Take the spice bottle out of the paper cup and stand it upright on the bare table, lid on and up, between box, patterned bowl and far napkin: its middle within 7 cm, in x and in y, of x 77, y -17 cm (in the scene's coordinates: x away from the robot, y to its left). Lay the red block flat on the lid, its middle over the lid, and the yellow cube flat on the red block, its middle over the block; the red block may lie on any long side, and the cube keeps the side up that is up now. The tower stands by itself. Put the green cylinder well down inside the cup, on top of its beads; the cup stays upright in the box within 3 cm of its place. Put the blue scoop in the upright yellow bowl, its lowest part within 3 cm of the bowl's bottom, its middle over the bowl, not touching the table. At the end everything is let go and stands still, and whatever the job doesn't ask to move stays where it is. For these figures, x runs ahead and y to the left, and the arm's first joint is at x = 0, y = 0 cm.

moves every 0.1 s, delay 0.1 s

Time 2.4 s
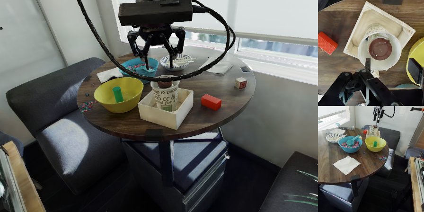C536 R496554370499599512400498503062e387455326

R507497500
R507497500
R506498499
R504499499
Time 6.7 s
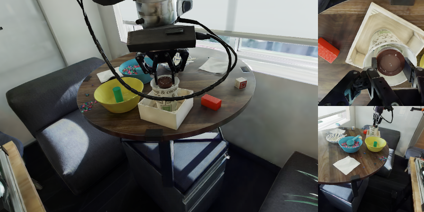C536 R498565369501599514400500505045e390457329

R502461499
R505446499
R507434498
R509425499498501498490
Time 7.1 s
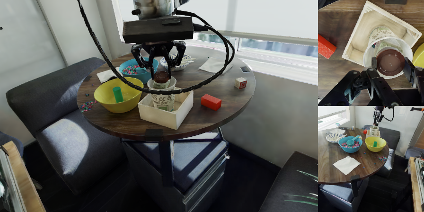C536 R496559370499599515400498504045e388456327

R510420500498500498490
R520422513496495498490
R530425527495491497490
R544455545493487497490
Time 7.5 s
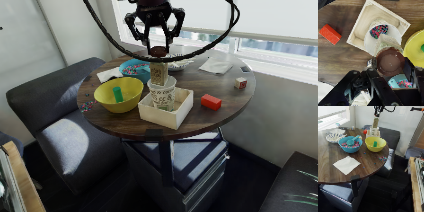C536 R496540371499599515400499500045e386455325

R555485558491485497490
R562517563491485497490
R564537565491485498490
R561544561493486499490
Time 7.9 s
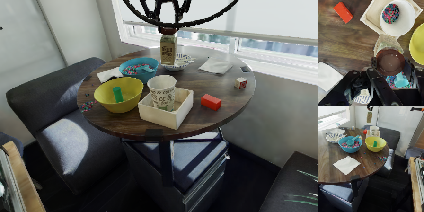C536 R505535386500600509401501486045e394461334

R557542555494487499490
R550536546495489499490
R544531541496490498490
R536527533497491497490
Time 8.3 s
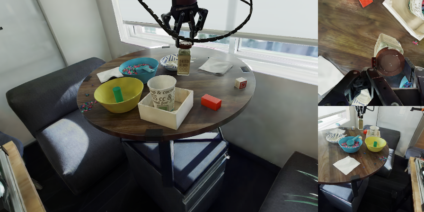C536 R517551401498600503403499475045e410477347

R530524528499492496490
R522519521499493497490
R518515517500495497490
R515507513500496497490
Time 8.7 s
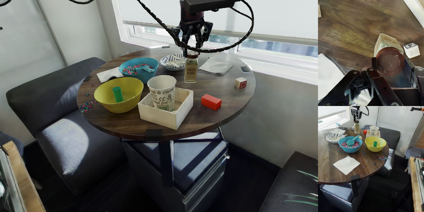C536 R523562407498600500405499468045e417489352

R513502511501497497490
R512496510501498496490
R511493509501498496490
R510491509501498496490
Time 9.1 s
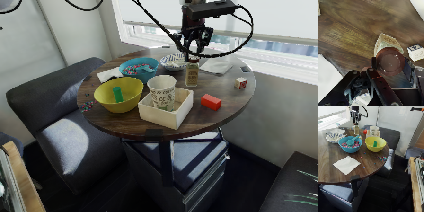C536 R524566408498600500406498467045e418492353

R510491509501498497490
R509491509501498497490
R509491509501499497490
R508493507501499497490
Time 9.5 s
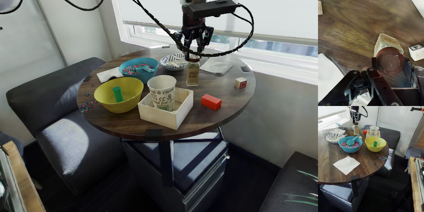C536 R525565408499600500406499466045e418492353

R506495505
R504497502
R502499501
hold
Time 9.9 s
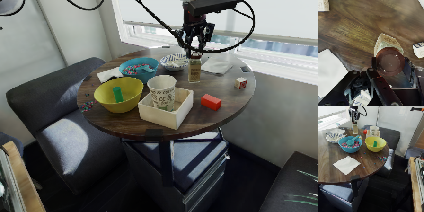C536 R526564410501600501406502465045e419493354

R500501498
R500500498
R500500498
hold
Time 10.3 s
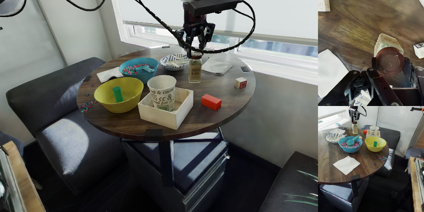C536 R526564410501600501406502465045e419493354

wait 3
R499502500
R499505500
R499511500
R499516500499500501490
R498519500
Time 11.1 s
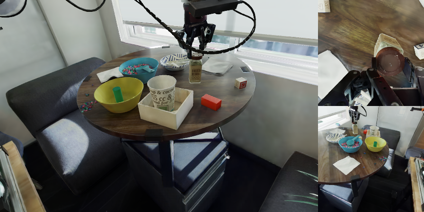C536 R527565410501600501406502465045e419494354

R498520500
R499516501
R498511501
R498507501
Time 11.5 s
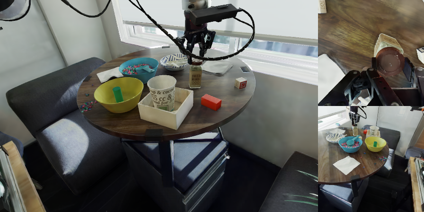C536 R527570410501600500406501465045e420496354

R497504501
R497504501
R497504500
R497504500
R497504500
R496503500500500501522
R496503500500500501522
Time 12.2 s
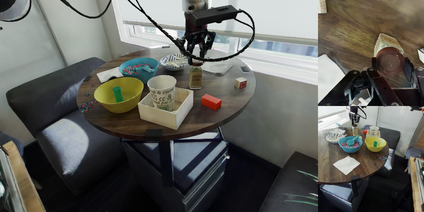C536 R527570410501600500406501465045e420496355

R496503500500500501522
R496502500500500501516
R497500500500500501507
R498498500
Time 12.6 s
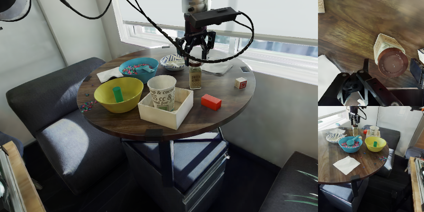C536 R527572410500600500406500465067e420496355

R499498500
R499498500
R499498500
R499498500
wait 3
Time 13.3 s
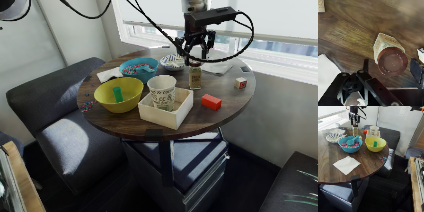C536 R526571410500600500406500465067e420496355

hold
hold
hold
hold
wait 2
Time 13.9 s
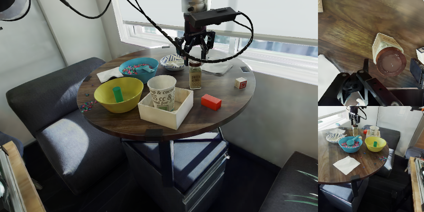C536 R526571410500600500406500465067e420496354

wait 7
R501496500
R501490500
R503478492501497500500
R505468485503493499500
R509474462504487502500
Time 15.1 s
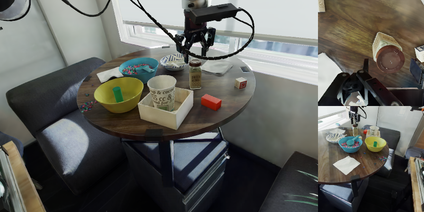C536 R527568409500600500407500464067e421495353

R512483442504482504500
R512499432505481506500
R511513431506481506500
R506524442506483505488
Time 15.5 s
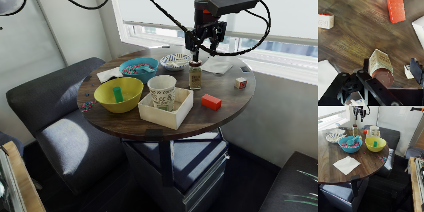C536 R532562393497600503413499450067e423493347

R502529453506484504488
R499532469506486503490
R499533481506488501500
R498530491505491500500
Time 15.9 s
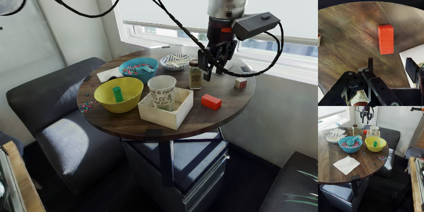C536 R535570377491599507422497437055e426492340

R499529496504493499500
R499523500503495499500
R500518502502497499500
R501512502502498498500
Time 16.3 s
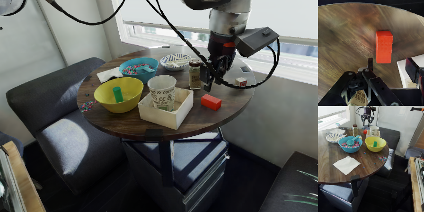C536 R534577375489599508427497432055e427493338

R502508502502499498500
R503506501
R502506501
R502506501
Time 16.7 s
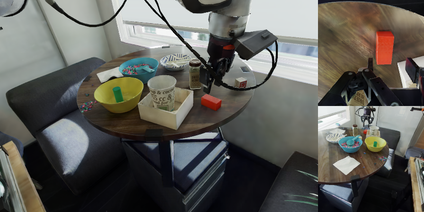C536 R534578375489599509427498431055e427493339

R502506501
R501505500
R500503500
hold
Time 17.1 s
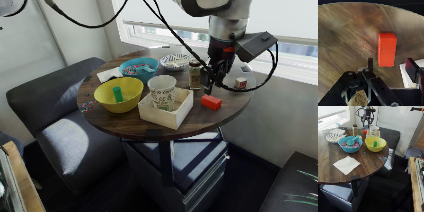C536 R535580375490599510427499431055e427493339

R499498500
R499497500
R499497499
R498497499
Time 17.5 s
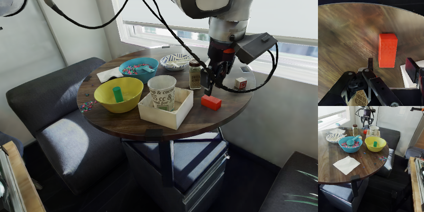C536 R535580375490599510427500431055e427493339

R498498499
hold
hold
hold
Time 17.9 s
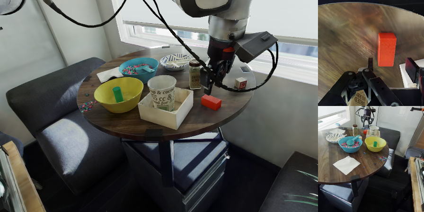C536 R535579375490599510427500431055e427492338

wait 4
R501505501
R501510501
R501520500
R501529501
